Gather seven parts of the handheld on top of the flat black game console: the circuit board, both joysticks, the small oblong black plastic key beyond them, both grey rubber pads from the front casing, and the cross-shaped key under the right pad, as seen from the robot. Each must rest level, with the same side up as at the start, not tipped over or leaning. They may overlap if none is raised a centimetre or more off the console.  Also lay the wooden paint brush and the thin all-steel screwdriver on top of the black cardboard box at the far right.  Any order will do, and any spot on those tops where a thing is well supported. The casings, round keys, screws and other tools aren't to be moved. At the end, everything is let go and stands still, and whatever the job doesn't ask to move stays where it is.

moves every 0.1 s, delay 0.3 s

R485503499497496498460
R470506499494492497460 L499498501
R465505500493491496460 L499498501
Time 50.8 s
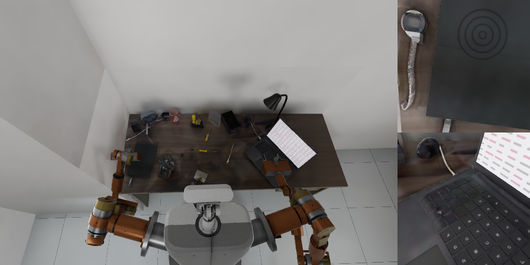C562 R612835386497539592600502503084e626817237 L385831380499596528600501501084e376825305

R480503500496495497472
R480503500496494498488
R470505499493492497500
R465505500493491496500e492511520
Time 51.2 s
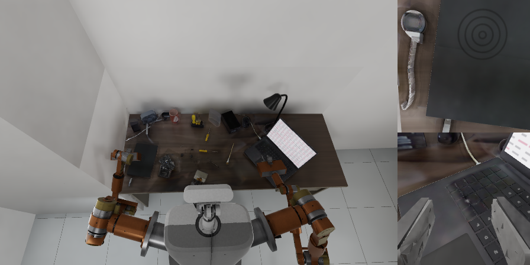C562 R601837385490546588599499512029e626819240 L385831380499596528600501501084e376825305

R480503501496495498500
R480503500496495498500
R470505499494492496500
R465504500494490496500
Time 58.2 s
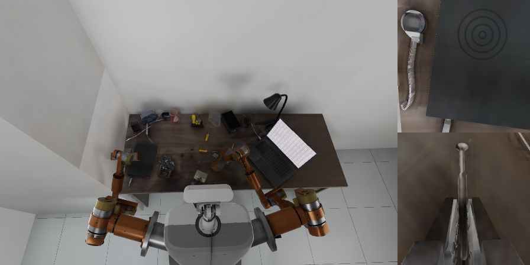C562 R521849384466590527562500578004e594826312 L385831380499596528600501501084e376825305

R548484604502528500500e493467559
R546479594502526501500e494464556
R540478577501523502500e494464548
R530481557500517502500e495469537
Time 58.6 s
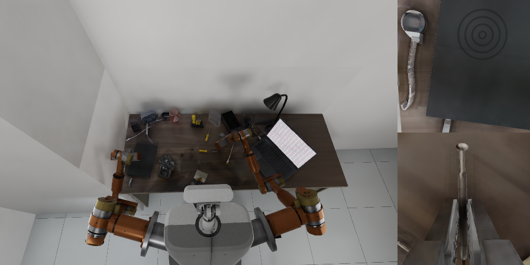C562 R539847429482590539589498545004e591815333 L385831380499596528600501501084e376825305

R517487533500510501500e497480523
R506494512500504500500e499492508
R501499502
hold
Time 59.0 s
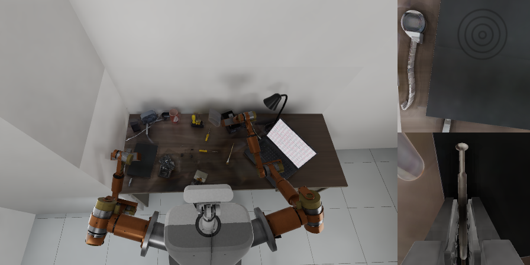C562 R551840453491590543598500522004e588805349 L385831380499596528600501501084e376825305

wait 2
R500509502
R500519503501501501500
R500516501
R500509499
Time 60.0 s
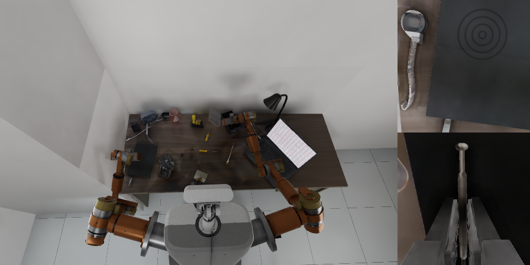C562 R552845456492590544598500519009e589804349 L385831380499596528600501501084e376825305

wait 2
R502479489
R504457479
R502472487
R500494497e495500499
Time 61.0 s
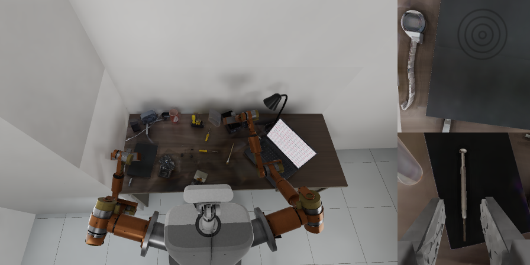C562 R552834451491589544598501518020e588805348 L385831380499596528600501501084e376825305

R500503496499501500500e499502498
R498510485498504499500e498508490
R496519469497508498500e497516479
R494526454497512498500e495523469
R492528443497514498500e494526461
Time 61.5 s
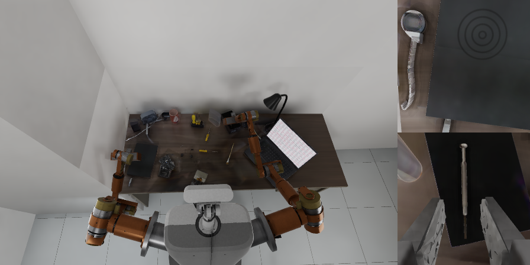C562 R553836448493590543599500515020e587807345 L385831380499596528600501501084e376825305

R491528435497516499500e494526456
R490525432497517500500e494525453
R490520432498517500500e494522453
R491514436499516501500e494518455
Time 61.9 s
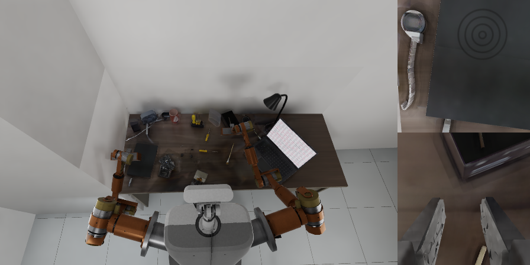C562 R550847426504592540600498494020e586816331 L385831380499596528600501501084e376825305

R493510444500513501500e496514460
R494507457500510501500e497510469
R497503475500506501500e498505482
R499501490e499502493
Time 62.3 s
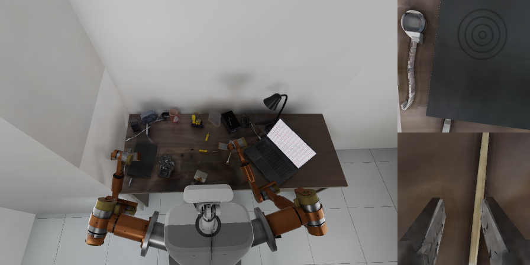C562 R548852402511592536596499473020e584823316 L385831380499596528600501501084e376825305

hold
hold
hold
hold
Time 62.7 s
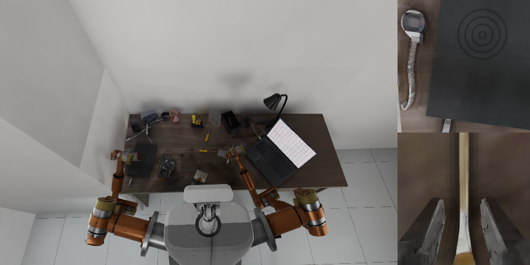C562 R547854392513593535594500466020e584825308 L385831380499596528600501501084e376825305

R501512502500501500500
R503524504499502500500
R503520502
R501509500e512501505
R500505500e514501507
R501504500
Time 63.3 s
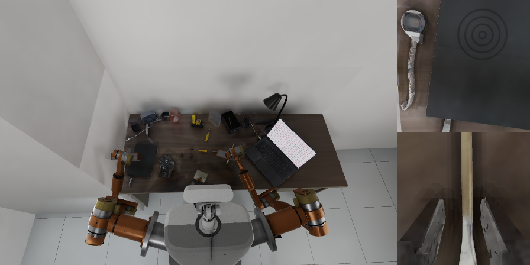C562 R547859393513593535593500464020e585826307 L385831380499596528600501501084e376825305

hold
hold
R500500501500500500495
R500500501500500500495
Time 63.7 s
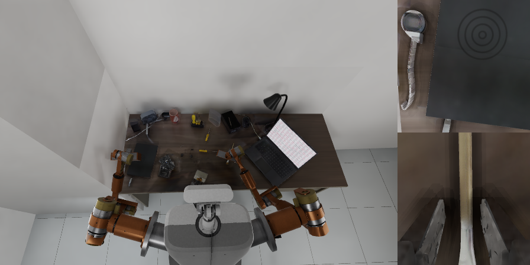C562 R547861393513593535593500464020e588826309 L385831380499596528600501501084e376825305

R500500500500500500493
R500500500500500500493
R500500500500500500495
R500500500500500500495
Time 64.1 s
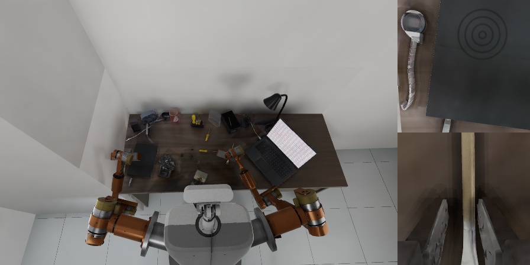C562 R546861394513593535593500464013e588826309 L385831380499596528600501501084e376825305

R500500500500500500495
R500500500500500500495
R500500500500500500495
R500500500500500500495
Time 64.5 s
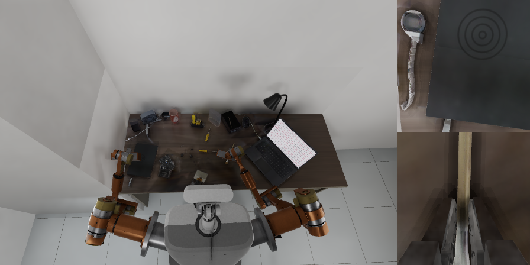C562 R547861394513593535593501464006e587826310 L385831380499596528600501501084e376825305

R500483500500500500507
R500465500
R499461501
R500465501e502493522
R499466501e503492523
R500466502
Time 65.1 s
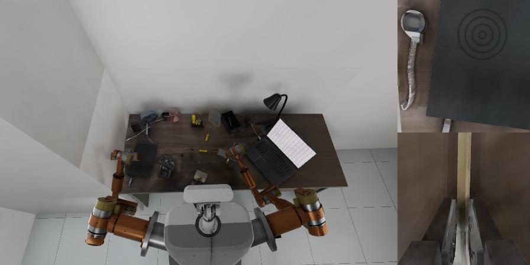C562 R547853393514593534593500464006e587825312 L385831380499596528600501501084e376825305

R500480501
R500494501
hold
hold
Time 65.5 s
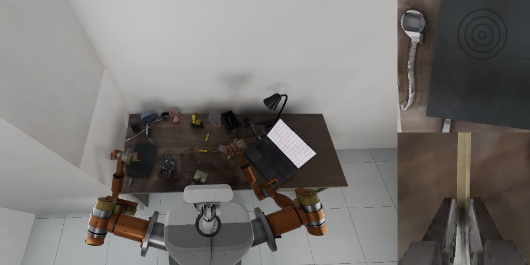C562 R547838394513593535593501464006e586822320 L385831380499596528600501501084e376825305

R500501504500499500500e500500501
R503502517500496499500e501497507
R507503532499492498500e503493516
R511504546498488498500e505489524
R514504555498486499500e506486528
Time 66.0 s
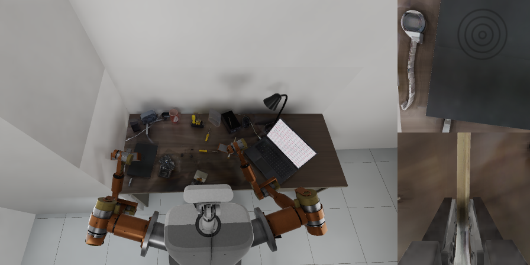C562 R547839396513593535594499467006e586820323 L385831380499596528600501501084e376825305

R516502562499485500500e506483531
R517501564499484500500e507481533
R517499562500484501500e507479533
R517498557501486502500e507480529
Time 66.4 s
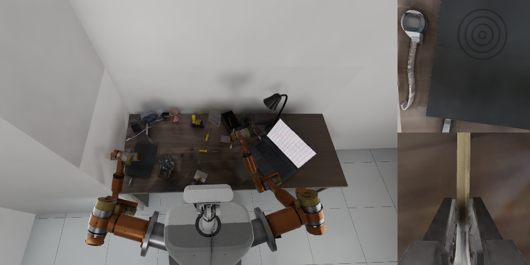C562 R551841415509593534599497484006e587816332 L385831380499596528600501501084e376825305

R515496551501487503500e506480527
R512495542502489502500e506482523
R508495531502492502500e505486517
R505497518501495502500e502491510
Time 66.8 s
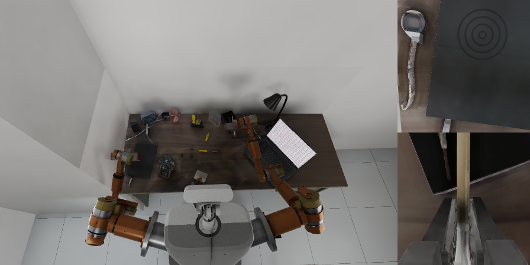C562 R558841443498593536599499510006e590808345 L385831380499596528600501501084e376825305

R502498507e501496504
hold
hold
hold
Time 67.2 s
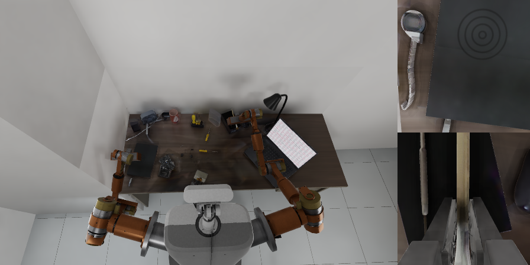C562 R561840452493593537598500518006e591803351 L385831380499596528600501501084e376825305

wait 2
R502509501500499499500
R504519501500498499500
R503515500
R501509499
R500504499500500500516
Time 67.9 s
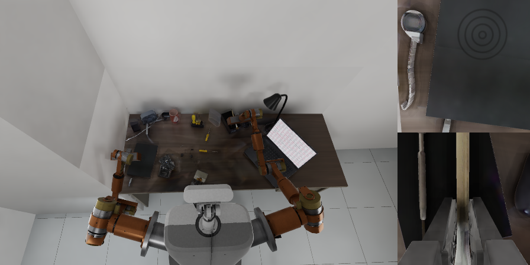C562 R561842453492592537598500520006e591804350 L385831380499596528600501501084e376825305

R500501500500500500516
R500500500500500500505
hold
hold
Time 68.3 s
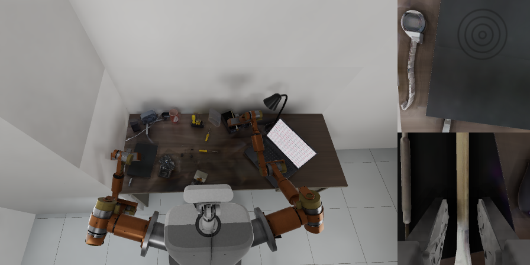C562 R562845452493593537598500520019e592805349 L385831380499596528600501501084e376825305

hold
R501478491
R503455482
R502471489
R500494498
hold
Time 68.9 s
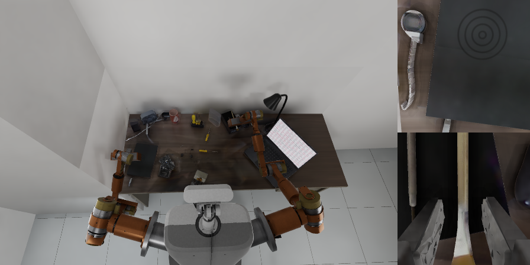C562 R562840449493593536598500520022e592805349 L385831380499596528600501501084e376825305

hold
hold
L500500500500500500460
L500500500500500500460
L500500500500500500467
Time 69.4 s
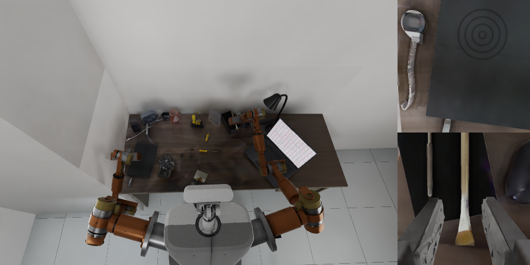C562 R562833448492592538598500520022e592804350 L385831380499596528600501501084e376825305

L500500500500500500483
L500500500500500500493
hold
hold
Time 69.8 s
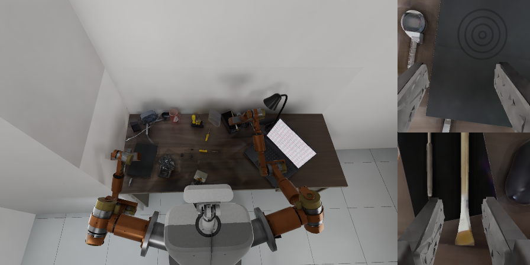C562 R562833448492592538598500520022e592804350 L385831380499596528600501501034e376825305

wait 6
L506501502499501500500e502499503
L522505507497505499500e506498511
L544508513495511499500e512495520
L563510516493516499500e518492530
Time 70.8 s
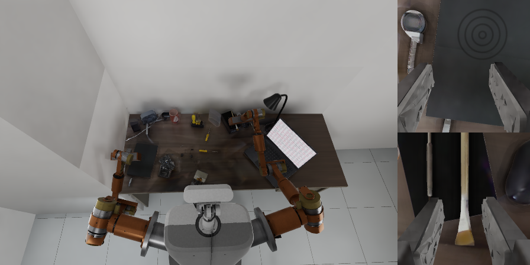C562 R562833448492592538598500520022e592804350 L386831381499596528600501500032e377824306

L575511515491519500500e522488537
L581511511489521502500e526483543
L585511507487522504500e531477548
L581510502487521507500e534472549
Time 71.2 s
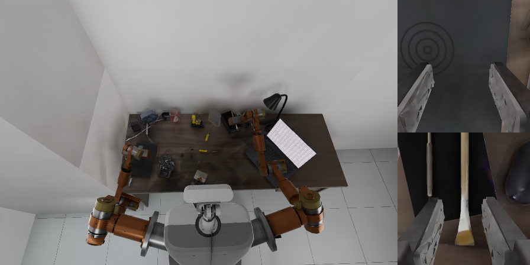C562 R562833448492592538598500520022e592804350 L406835386504598519598500482032e382821316

L571507498488519511500e536468548
L558505497489517514500e537463546
L544503499490513515500e537460542
L531499502492509516500e535459537
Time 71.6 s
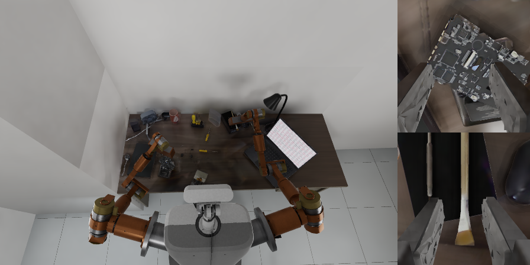C562 R562833448492592538598500520022e592804350 L440840388499600499588500453032e394811335

L520495505494505517500e534459532
L511492508496502516500e530460526
L505489511498500514500e525464521
L502489511500498511500e520471514
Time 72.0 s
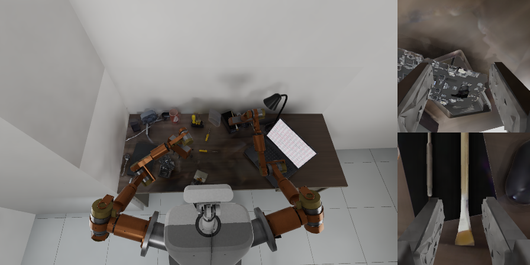C562 R562833448492592538598500520022e592804350 L457842388475596485578511438032e408795352

L500490509501498508500e515478510
L500494506500499504500e508487505
L500497503e503495502
hold
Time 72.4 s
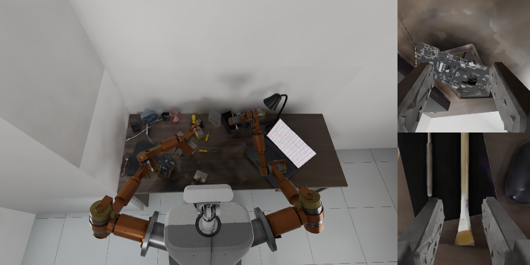C562 R562833448492592538598500520022e592804350 L458838392457589482575523438032e418782360

hold
hold
hold
L503500500501501500500e500499500
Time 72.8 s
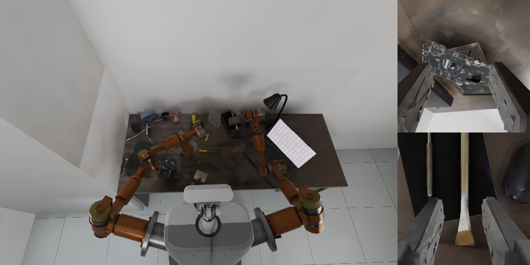C562 R562833448492592538598500520022e592804350 L458837393456588481575525438032e420779362

L510500503503502498500e501495503
L519500507504504495500e501489506
L527499508505506493500e502483509
L534499508507508491500e502477511
L537500506507509490500e502474512
L539502504506509490500e504469512
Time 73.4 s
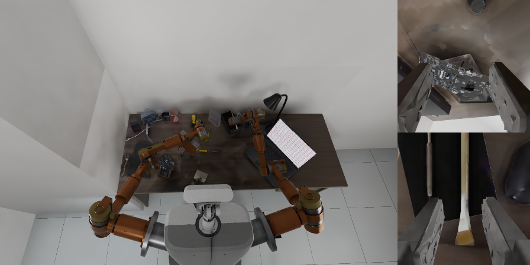C562 R562833448492592538598500520022e592804350 L465837395459590487573524436032e421776363

L538505500504508490500e505466512
L533507496503508490500e504464512
L526511493502507491500e502463511
L518514491501504492500e503463509
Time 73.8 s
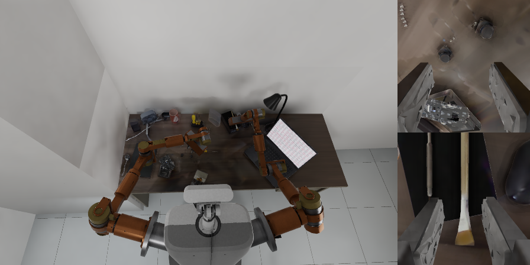C562 R562833448492592538598500520022e592804350 L481839397473596500567519429032e422764368

L510516491499501493500e502463508
L501517493498499494500e502463507
L493517497499497495500e501464506
L487515500499494495500e499468504
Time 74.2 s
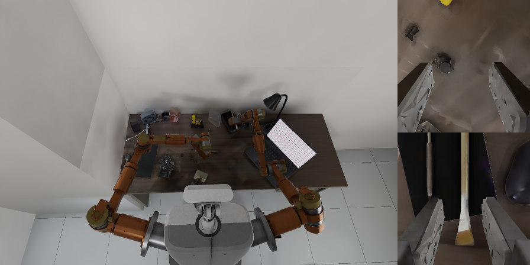C562 R562833448492592538598500520022e592804350 L492845393486599504563512424032e423749373

L484513502498492495500e499470503
L481510507499492496500e499473502
L482508508500492497500e499477501
L484505508500492498500e499482501
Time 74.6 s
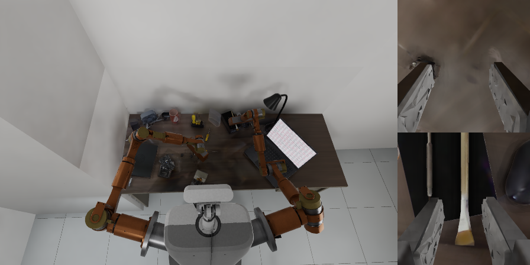C562 R562833448492592538598500520022e592804350 L487853391495600500570504429032e423734375

L487503507500494498500e499486500
L492501505500497499500e499491500
L497500503e499497500
hold
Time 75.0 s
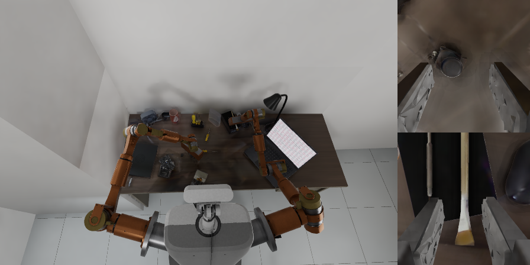C562 R562833448492592538598500520022e592804350 L481856394499600500577501436032e423727375

hold
hold
hold
L501506499501499500500
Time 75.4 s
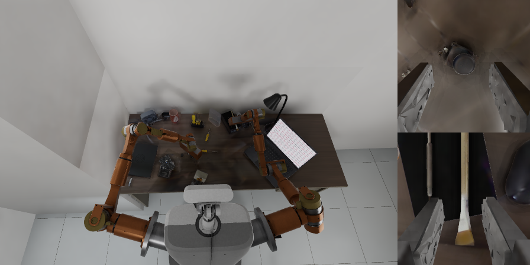C562 R562833448492592538598500520022e592804350 L480856394499600500578500437032e423725375

L502512499
L501511499
L501508499
L500507500
L500505500500500499495
L500502500500500499495
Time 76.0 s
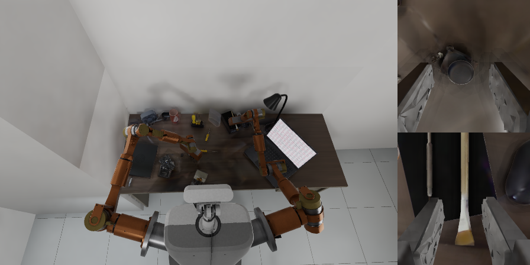C562 R562833448492592538598500520022e592804350 L480859394499600500579501438032e424727375

L500500500500500500495
L500500500500500500495
L500500500500500500495
L500500500500500500495
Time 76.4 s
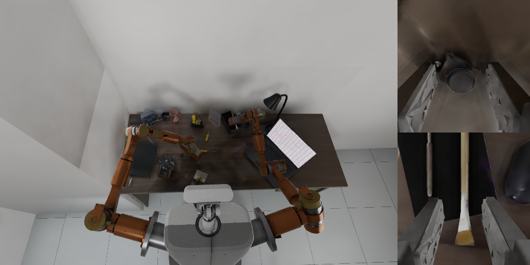C562 R562833448492592538598500520022e592804350 L481861395500600501578500438026e424728375

L500500500500500500495
L500500500500500500495
L500500500500500500495
L500500500500500500495
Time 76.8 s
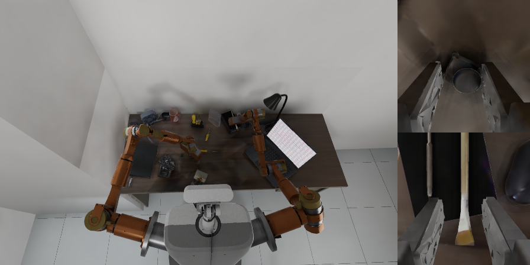C562 R562833448492592538598500520022e592804350 L481861395500600501578500438020e424728375

L500500500500500500495
L500500500500500500495
L500500500500500500495
L500500500500500500495
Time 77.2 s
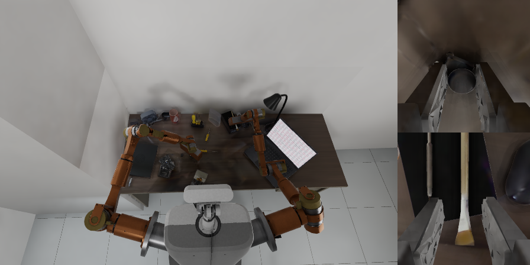C562 R562833448492592538598500520022e592804350 L481861395500600501578500438014e424728375

L500500500500500500495
L500494500500500500509
L500488500
L500486500
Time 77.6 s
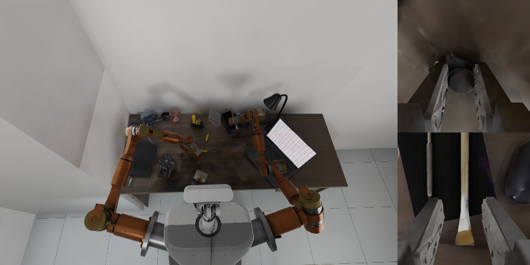C562 R562834448492592538598500520022e592804350 L481861395500600501578500438013e424728375

L500485501
L500485500
L500486500
L500486500
